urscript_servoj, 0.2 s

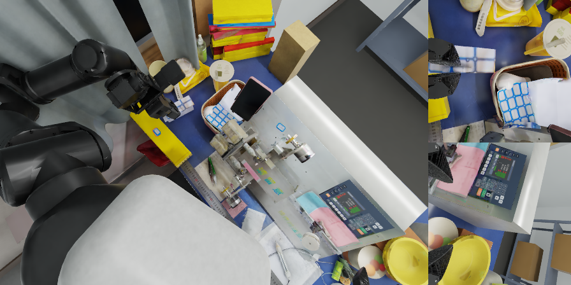R joints 3 -8 -47 -129 31 46 93, 378 -448 221, 76 30 -58, 39 -92 2, 92. L joints 38 57 39 -140 133 71 69, 255 319 176, 34 -7 -94, -16 -99 1, 8. Camera 174 23 857, 15 18 -97, 76 -65 0
servoj([0.0602, -0.1351, -0.8216, -2.2588, 0.5472, 0.8082, 1.6205]) # right
rq_move(0) # right
servoj([0.6679, 0.9934, 0.6890, -2.4424, 2.3212, 1.2399, 1.2059]) # left
rq_move(232) # left

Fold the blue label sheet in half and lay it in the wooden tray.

servoj([0.6707, 1.1178, 0.8770, -2.3577, 2.4925, 1.3875, 1.1683]) # left
rq_move(255) # left
